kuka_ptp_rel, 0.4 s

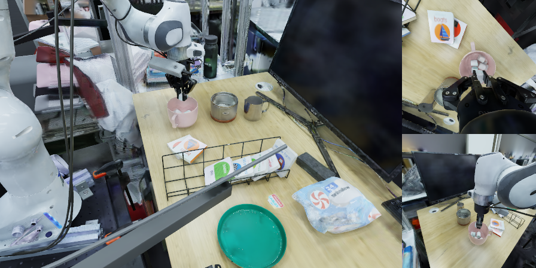R joints 27 17 1 -125 0 143 -3, 496 261 128, -1 0 -100, -50 87 0, 23. Camera 202 -527 667, 33 68 -66, 90 -43 0

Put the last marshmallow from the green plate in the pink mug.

PTP_REL {A1 0.13, A2 6.52, A3 -0.06, A4 2.75, A5 -0.19, A6 3.77, A7 0.18}
GRIP(23.4)
